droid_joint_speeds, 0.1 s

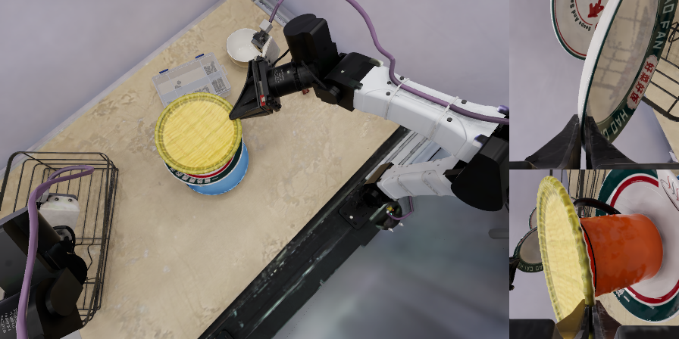R joints 4 79 58 -12 -43 58, 351 -144 239, 57 72 -40, -14 -39 -91, 5. L joints -16 88 88 -57 -40 40, 359 332 271, 57 50 -65, -43 -48 -76, 4. Camera 139 -1 767, 18 -16 -97, -69 -72 -1

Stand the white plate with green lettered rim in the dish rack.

[0.00, -0.01, -0.05, 0.06, 0.00, 0.00, 1.00, 0.14, 0.07, -0.13, 0.16, 0.21, 0.04, 1.00]
